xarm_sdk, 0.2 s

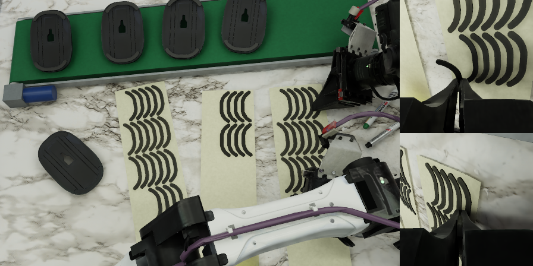R 413 -133 16, 18 67 -72, 13 -74 -66, 0. L 187 -89 38, 37 27 -89, -5 -95 -31, 5. Camera 4 0 852, 38 10 -92, 4 -99 -9
right.set_servo_cartesian([413.1, -133.4, 15.7, -137.8, -12.9, -1.5])
right.set_gripper_position(0)
left.set_servo_cartesian([187.5, -88.8, 38.4, -160.8, -19.9, -9.5])
left.set_gripper_position(49)

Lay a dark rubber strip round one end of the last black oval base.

right.set_servo_cartesian([407.4, -136.3, 6.1, -139.9, -11.1, -1.5])
left.set_servo_cartesian([188.7, -90.5, 41.5, -161.4, -20.6, -9.3])
left.set_gripper_position(0)
